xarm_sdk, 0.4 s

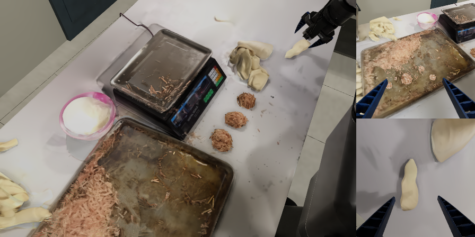R 214 -624 80, 28 -15 -95, 91 -28 32, 80. L 243 414 269, 75 -31 -58, -37 -93 1, 101. Camera 288 341 770, 24 -46 -86, -87 -48 2
right.set_servo_cartesian([214.3, -624.5, 80.0, 161.6, 3.5, 71.6])
right.set_gripper_position(669)
left.set_servo_cartesian([243.3, 413.6, 269.0, 179.5, -54.2, -21.6])
left.set_gripper_position(850)

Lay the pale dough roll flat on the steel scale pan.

right.set_servo_cartesian([207.6, -637.1, 81.3, 162.0, 5.8, 71.7])
right.set_gripper_position(676)
